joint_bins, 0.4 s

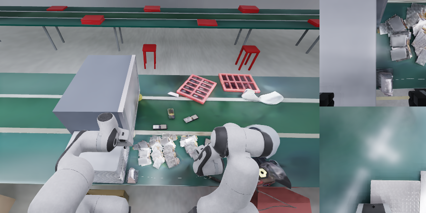R joints -4 23 -4 -161 -14 187 -68, 345 -310 13, 4 0 -100, 87 49 4, 0. L joints -1 -37 0 -160 0 121 45, 322 273 302, -3 -1 -100, -1 -100 1, 78. Camera -96 17 1131, 67 0 -74, 1 -100 1

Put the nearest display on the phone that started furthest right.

125 128 127 124 126 132 127 0 128 128 128 128 128 128 128 255
